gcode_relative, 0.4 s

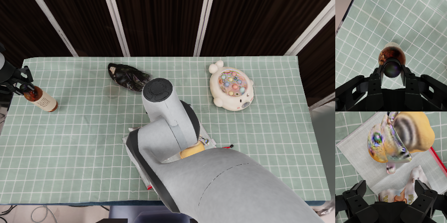R 450 -50 139, -1 -7 -100, -99 13 1, 85. L 583 472 215, -1 0 -100, 55 -84 -1, 31. Camera 251 -48 872, 35 0 -94, 0 -100 0

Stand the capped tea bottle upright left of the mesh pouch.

T1 G91 G1 X0.0 Y0.0 Z0.0 A0.0 B0.0 C0.0 S85.0
T2 G91 G1 X-0.1 Y-0.4 Z-0.8 A0.0 B0.0 C0.0 S0.1
